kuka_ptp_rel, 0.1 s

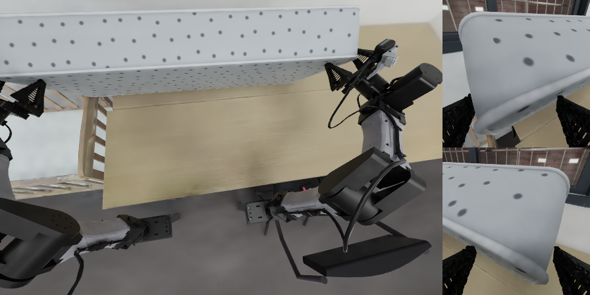R joints -47 95 73 15 -74 -11, 403 -438 318, 90 44 -4, 45 -89 7, 94. L joints 43 95 72 15 70 11, 415 415 316, 88 -46 -5, -47 -88 -7, 94. Camera 53 -5 711, 29 -11 -95, -14 -99 7

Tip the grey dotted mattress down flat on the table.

R: PTP_REL {A1 -1.45, A2 -3.00, A3 -3.98, A4 -0.47, A5 0.39, A6 -2.91}
L: PTP_REL {A1 1.42, A2 -2.78, A3 -3.83, A4 0.04, A5 -0.43, A6 2.51}
